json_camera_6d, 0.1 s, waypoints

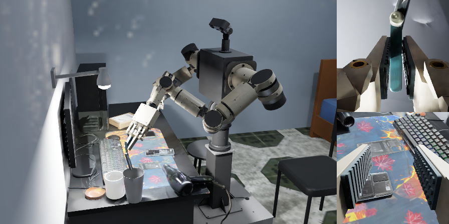R -87 -1 1918, -22 73 -65, -97 -20 11, 36. L -160 137 1385, -48 84 -25, 82 33 -47, 10. Camera 871, 0 -94 -34
{"right": {"position": [-0.087, -0.001, 1.918], "rotation": [0.044, -0.658, -0.751, -0.974, -0.195, 0.114], "gripper": 0.036}, "left": {"position": [-0.160, 0.137, 1.385], "rotation": [0.312, 0.426, 0.849, 0.820, 0.332, -0.467], "gripper": 0.010}}

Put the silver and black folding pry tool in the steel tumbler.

{"right": {"position": [-0.087, -0.001, 1.919], "rotation": [0.034, -0.650, -0.759, -0.974, -0.191, 0.120], "gripper": 0.037}, "left": {"position": [-0.152, 0.244, 1.435], "rotation": [0.215, 0.439, 0.872, 0.848, 0.359, -0.390], "gripper": 0.006}}
